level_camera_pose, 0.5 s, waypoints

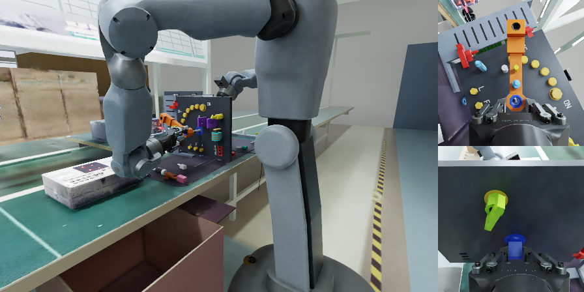R -63 170 977, -45 71 -55, -77 1 64, 24. L -130 167 893, 43 -10 90, 30 -92 -25, 34. Camera 309, 0 24 97, 100 0 0
R484543494455571445423501564024 L467542473543490590530408475034

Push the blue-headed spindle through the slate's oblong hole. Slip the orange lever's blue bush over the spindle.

R484542494455570445423501564000 L468542474543490590530408476000
